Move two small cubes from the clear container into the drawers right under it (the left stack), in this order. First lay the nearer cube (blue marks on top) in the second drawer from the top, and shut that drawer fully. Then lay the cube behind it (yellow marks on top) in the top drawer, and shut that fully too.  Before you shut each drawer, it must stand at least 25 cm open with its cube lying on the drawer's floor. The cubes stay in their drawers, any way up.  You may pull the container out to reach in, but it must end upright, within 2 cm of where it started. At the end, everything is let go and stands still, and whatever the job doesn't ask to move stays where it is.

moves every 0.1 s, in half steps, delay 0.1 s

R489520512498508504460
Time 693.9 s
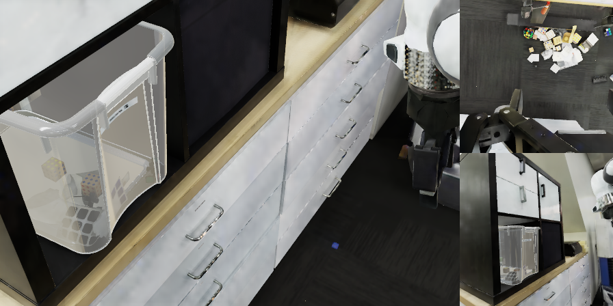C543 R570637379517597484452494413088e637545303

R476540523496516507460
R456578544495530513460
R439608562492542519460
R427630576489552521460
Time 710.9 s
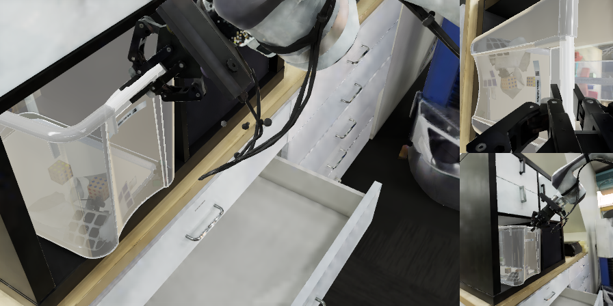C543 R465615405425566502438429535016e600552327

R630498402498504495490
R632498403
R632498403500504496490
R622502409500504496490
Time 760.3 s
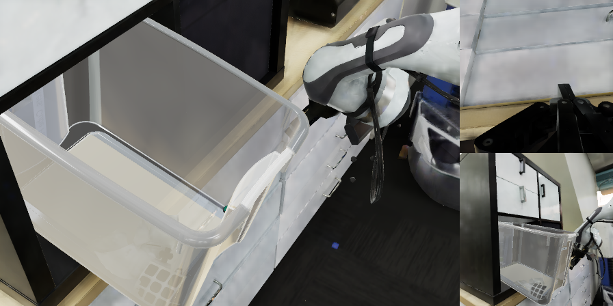C543 R531692474455585526440492420000e603579369

R503492495
R502494496
hold
hold
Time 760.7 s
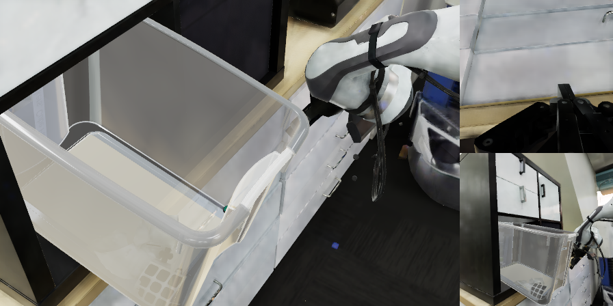C543 R531691473454586524441491420000e603578368

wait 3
R498502504
R498502504
R498502504
R498502504
R498502504
R507480492496510500540
R514458478493520501540
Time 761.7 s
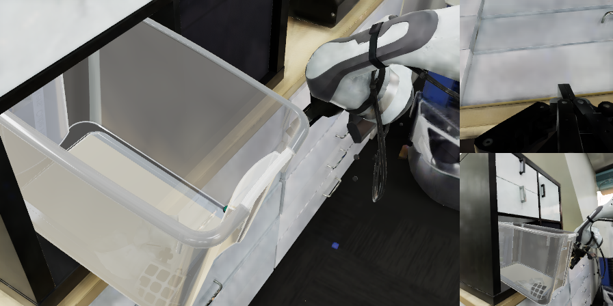C543 R531691473454586524441491420002e603577368

R529416454485540499540
R543380430480554496540
R552352408474566493540
R558336393472572494540
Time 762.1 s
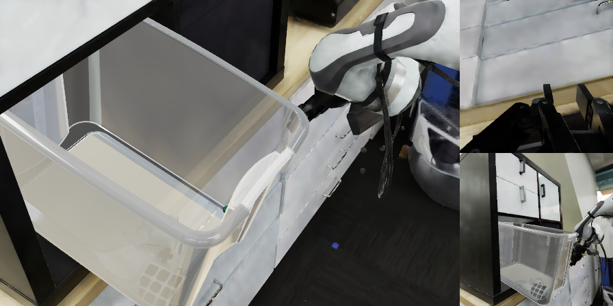C543 R534681470458587526428485432036e603570361

R566334386472576494534
R572340384470580493526
R575346386470580493516
R573350390472580494507
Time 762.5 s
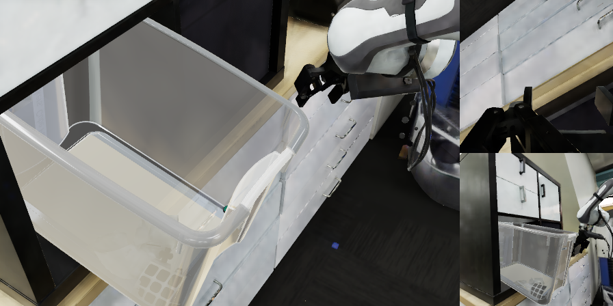C543 R540657457469591526409480464072e606555341

R570350392471580495500
R567352393472580496500
R551358384472576501500
R537366377473570504500
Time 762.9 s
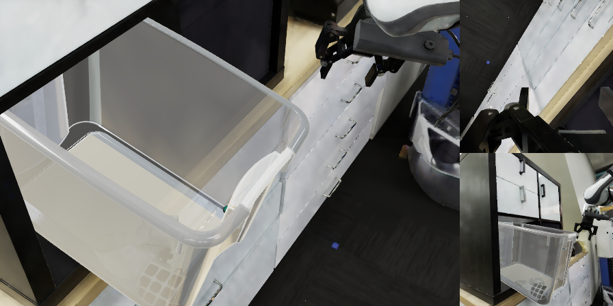C543 R548634441479596521403478504075e616547324

R508390363473558513500
R484410353474546518500
R453442343478532529500
R431466338478522536500
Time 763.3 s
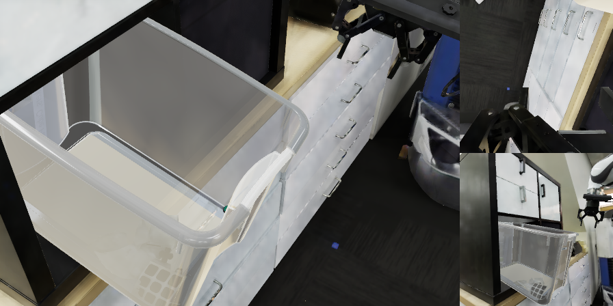C543 R548616421476596512409473532075e626545310

R420484336480514541500
R415492338483510543500
R412494343486508547500
R411496345486508547500
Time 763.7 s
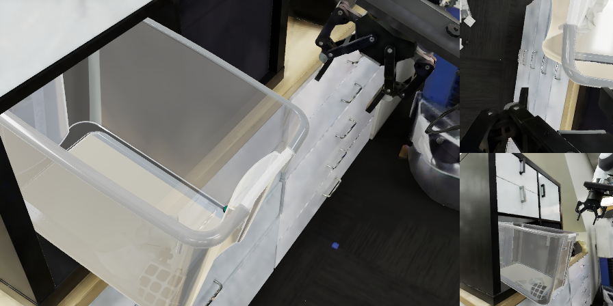C543 R534612396457590503417459538075e635545300

R405524369488508539500
R401550394491508534500
R412570436494508519500
R424578472497508510500
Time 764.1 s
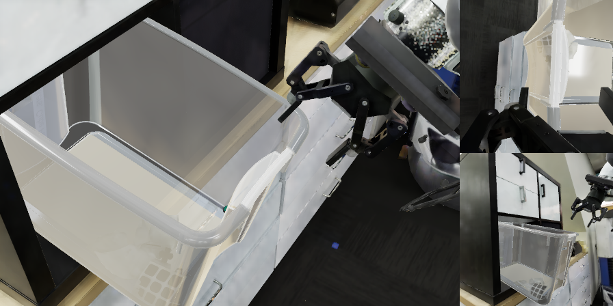C543 R519615376440580498427446541075e642547295

R438570501498506504500
R442562514
R455542516
R466524516
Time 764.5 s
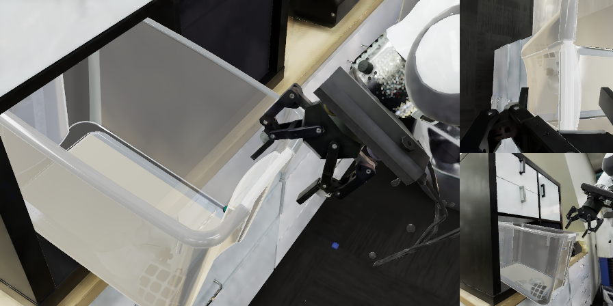C543 R512625372438578497429445543075e639546299

R475506516
R479496514
R479492514
R483494511
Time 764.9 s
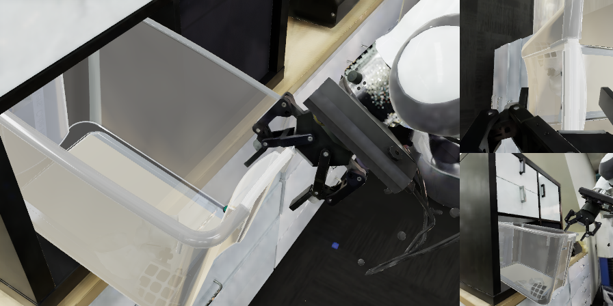C543 R510628373438578498429445543075e637545301

R486500508
R492502507
R497502505
hold
